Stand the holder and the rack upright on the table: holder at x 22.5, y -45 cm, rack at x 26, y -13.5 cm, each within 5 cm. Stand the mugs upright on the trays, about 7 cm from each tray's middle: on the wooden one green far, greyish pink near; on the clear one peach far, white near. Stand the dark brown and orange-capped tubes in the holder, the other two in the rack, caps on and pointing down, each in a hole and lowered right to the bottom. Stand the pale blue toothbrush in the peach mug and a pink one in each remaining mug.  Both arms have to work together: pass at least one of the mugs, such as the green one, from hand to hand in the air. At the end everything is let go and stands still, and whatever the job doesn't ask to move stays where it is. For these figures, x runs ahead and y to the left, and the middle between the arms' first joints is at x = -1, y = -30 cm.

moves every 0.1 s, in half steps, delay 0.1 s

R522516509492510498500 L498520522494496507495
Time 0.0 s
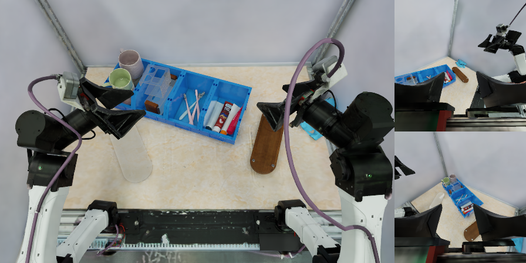C560 R541622345438505578578507562086 L460622343582482554549474417085

R544530519485520496500 L497540547490492514495
R559542526481528494492 L495558567486488521490
R559544526479526494492 L493566579484484525493
R553542520479524494494 L490560578488482528495
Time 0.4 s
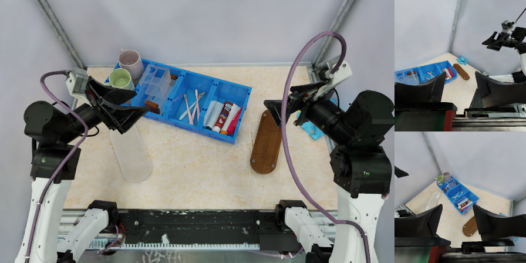C560 R548626349447512584585510552081 L461629350582491557552470420077

R536528511487516496500 L489530551496484522500
R537526509487516496495 L488524547500484521493
R545524511487518494495 L488522547501486523493
R556530516485524494500 L491532560499486525495
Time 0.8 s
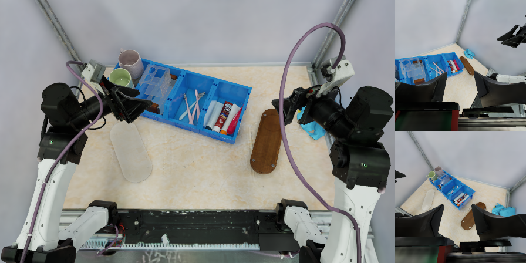C560 R554632351456521587590514542075 L459640360578506562561467427071

R542522514490518493500 L491526552498488520500
R542522512488518492495 L491530552498488522493
R547522512488522492495 L489526551500488523493
R560526515486528492500 L490528562499486525495
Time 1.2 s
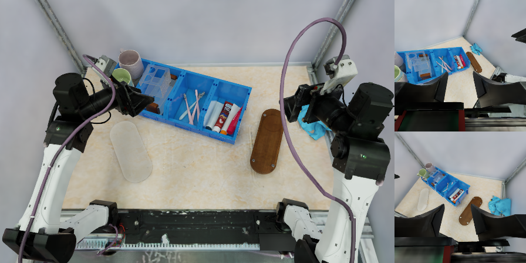C560 R560637354465529589593516532071 L458648369573518566568468434064

R548518514490522493500 L492520550500488521500
R550518515490522491495 L491526554498488522493
R552520513488522490495 L490522555500488523493
R560522515486528490500 L490526568499488525495
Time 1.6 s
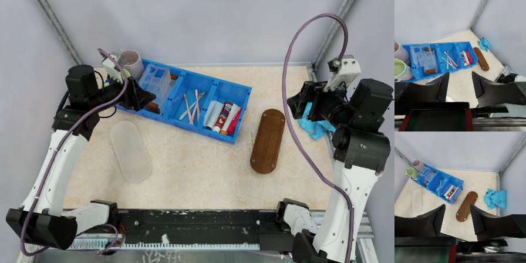C560 R567643357475538589597516520066 L458656377567530568574471439058

R549514510490522491500 L493518552500490521500
R550516513490522491495 L493522554500490523493
R554516514490524491495 L492522556500488523493
R563518514489528488500 L490524570499488525495
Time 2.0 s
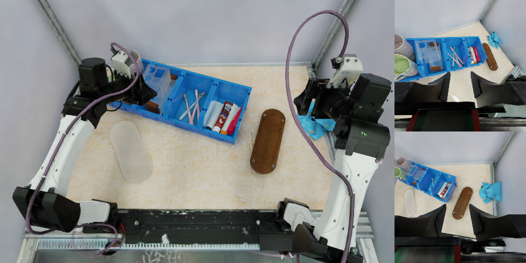C560 R574649361486547587598516508062 L457664385560542568580475445052

R549512510493522490500 L492516556500490521500
R553514511490524491495 L489522557498490522493
R557516512488526490495 L491522558498490522493
R564522517484530491500 L492524571497488524495
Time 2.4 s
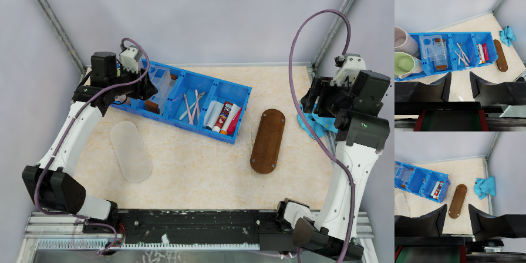C560 R581653363496553585599513497057 L456672394552552568585479451045

R552514513490524493500 L492518556500490521500
R553512511490526493495 L492524556498490522493
R555510510490528491495 L489522557498490522493
R561514514488530492500 L492520569497490524495
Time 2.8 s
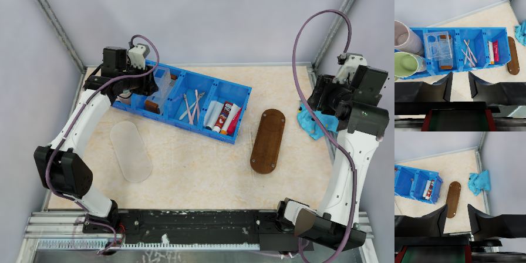C560 R588658366506561579599509486053 L455680402543561566589485457039

R552512513492526493500 L494518557498492520500
R547508510493526496495 L493520546496492520493
R542500506495524494495 L493510538499494516493
R540498505497522495500 L495500540502494515495
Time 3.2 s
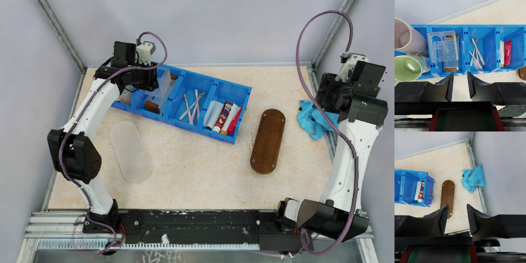C560 R594663368515567573597505476049 L454687410534569564592491461033

R538498507497520495500 L496498536502496513500
R532496503499518496500 L498500529503496511500
R528492504501516496500 L499496525503498511500
R526488503501514496500 L500492523504498509500
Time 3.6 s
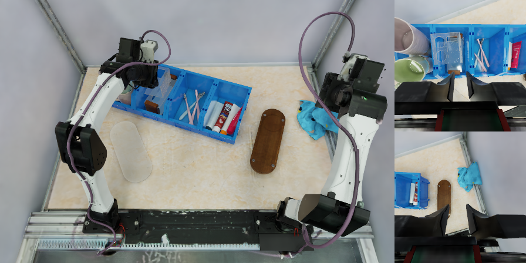C560 R598666369520570569595502470047 L453690415528572563593495464030

R524488505501514496500 L501488523504498507500
R524488505501514496500 L500488523504498507500
R522490502501514498500 L500492521504498507500
R518486501502512499500 L501488517505500506500
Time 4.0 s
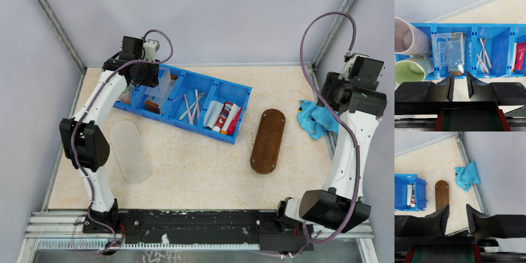C560 R600667370523571567594500467047 L453692417525574562594497466030

R515484500504510499500 L502484513505502504500
R513482498505508497500 L504480509507502504500
R511482497505508497500 L504476509508502502500
R511482499505506497500 L504476509508502502500
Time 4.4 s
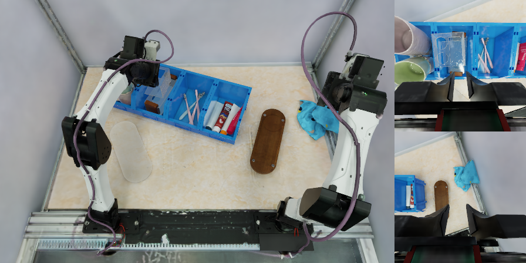C560 R601667370524571566594500465047 L453693418524576561594497466030

R509482498505506497500 L504476509508502502500
R509484498504506499500 L504478509508502502500
R507488498 L503488505
R502494499
